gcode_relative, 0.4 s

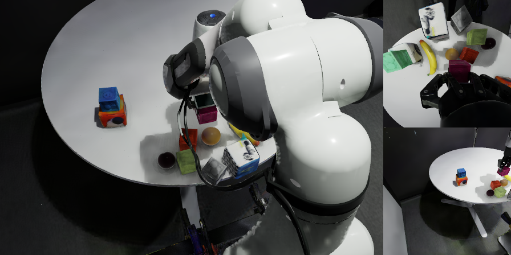R 508 -52 127, -2 1 -100, 10 99 0, 47. Camera -75 213 1025, 50 -19 -84, -35 -94 0

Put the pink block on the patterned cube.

G91 G1 X-74.9 Y-39.5 Z10.9 A0.3 B-0.2 C7.1 S7.5
